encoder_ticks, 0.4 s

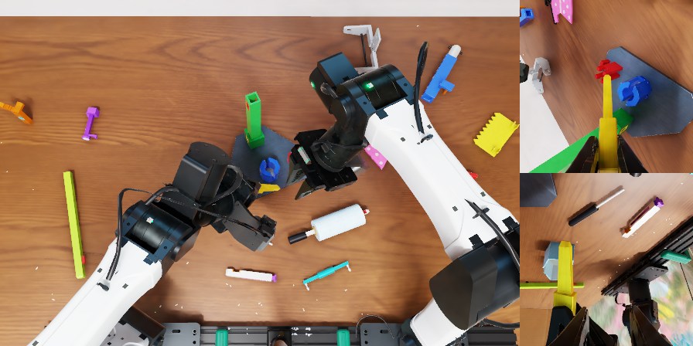R joints 28 104 96 -85 -33 90, 249 -23 215, -28 47 -84, -89 -45 5, 23. L joints -32 65 47 -30 14 100, 255 52 188, 44 -53 -72, -51 52 -69, 10. Camera 29 36 909, 33 0 -94, 0 -100 0
2370,3229,3145,1078,1672,3074,23,1687,2789,2580,1704,2203,3183,10

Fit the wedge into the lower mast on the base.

2366,3229,3145,1077,1673,3073,23,1865,2884,2545,1778,2441,3107,0
